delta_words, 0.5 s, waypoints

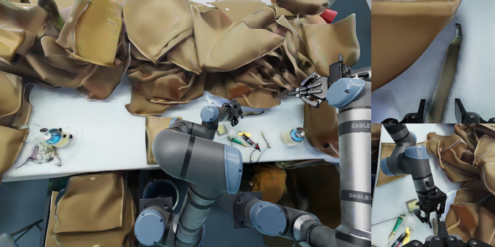R 418 596 300, -62 77 15, 7 -14 99, 0. L 319 970 350, 63 73 25, 37 0 -93, 39. Camera 988, 3 96 29, 100 -3 0

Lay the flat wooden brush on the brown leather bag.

R right 0 tipaway 0 L right 14 near 51 tipaway 0 open 1
